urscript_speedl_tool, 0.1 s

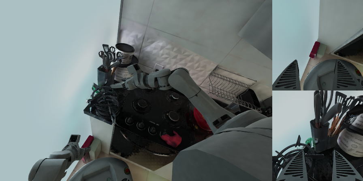R -11 495 542, -61 64 47, 61 1 79, 91. L -186 844 236, -2 90 43, 100 0 5, 119. Base. Head -26 48. Camera 662, 16 70 70, 98 -22 0

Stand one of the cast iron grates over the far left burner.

speedl(in_tool([0.014, -0.033, -0.005, 0.03, 0.01, -0.07]), a=5) # right
rq_move(59) # right
speedl(in_tool([0.000, 0.000, 0.000, 0.00, 0.00, 0.00]), a=5) # left
rq_move(2) # left
set_base([0.000, 0.000, 0.00])
set_head([0.00, 0.00])
